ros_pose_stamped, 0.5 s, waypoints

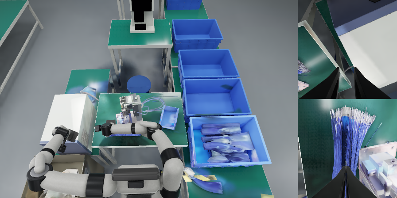R 374 208 123, 21 5 -98, 97 9 21, 1. L 310 465 187, 29 14 -95, 32 92 24, 20. Camera -90 -46 1288, 53 -2 -85, -3 -100 0
right_pose: {position: {x: 0.3739, y: 0.2081, z: 0.1228}, orientation: {x: 0.670, y: 0.735, z: 0.090, w: 0.059}}
right_gripper: {position: 0.0014}
left_pose: {position: {x: 0.3098, y: 0.4648, z: 0.1866}, orientation: {x: 0.177, y: 0.970, z: 0.099, w: 0.131}}
left_gripper: {position: 0.0203}

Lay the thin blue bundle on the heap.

right_pose: {position: {x: 0.3859, y: 0.2388, z: 0.0766}, orientation: {x: 0.670, y: 0.723, z: 0.100, w: 0.137}}
right_gripper: {position: 0.0000}
left_pose: {position: {x: 0.3100, y: 0.4648, z: 0.1865}, orientation: {x: 0.177, y: 0.970, z: 0.099, w: 0.131}}
left_gripper: {position: 0.0207}
